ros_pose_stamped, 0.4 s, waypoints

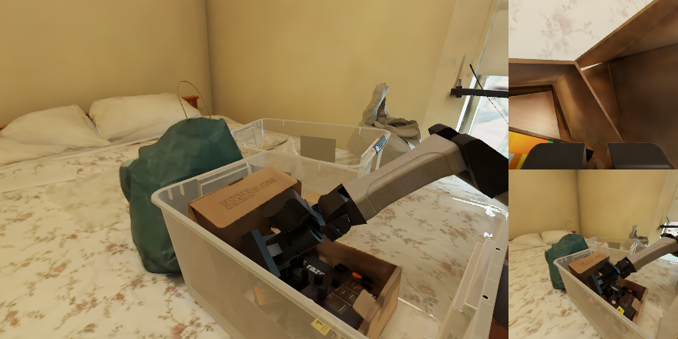R 465 441 -19, 59 44 -68, 79 -12 60, 0. Camera 107 766 449, 67 -61 -42, -67 -74 0
pose: {position: {x: 0.4647, y: 0.4407, z: -0.0187}, orientation: {x: 0.635, y: 0.659, z: 0.398, w: 0.063}}
gripper: {position: 0.0000}

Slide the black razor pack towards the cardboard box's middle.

pose: {position: {x: 0.4381, y: 0.4581, z: -0.0171}, orientation: {x: 0.532, y: 0.764, z: 0.364, w: 0.004}}
